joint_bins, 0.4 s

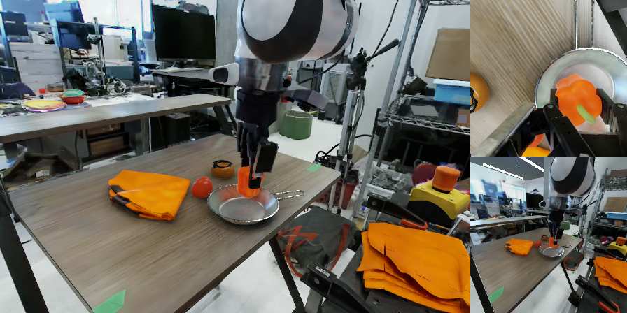R joints 9 26 -5 -127 4 154 -57, 547 34 65, 1 0 -100, -85 53 -1, 46. Camera 257 421 300, 60 -70 -37, -74 -67 6

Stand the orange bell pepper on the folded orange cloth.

133 141 129 160 129 109 132 15
